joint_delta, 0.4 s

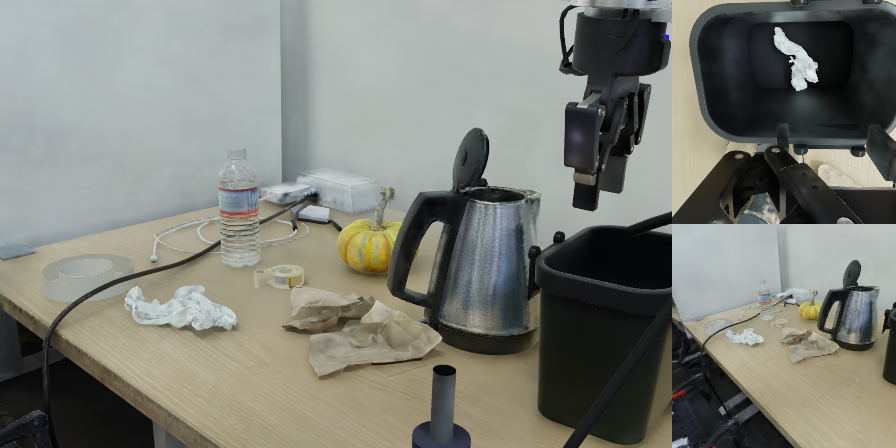R joints 1 24 -42 -96 23 114 -141, 555 -356 223, 7 3 -100, -100 -4 -7, 59. Camera -87 -608 384, 70 65 -29, 68 -73 0

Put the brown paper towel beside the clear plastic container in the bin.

R576346477305454618531501
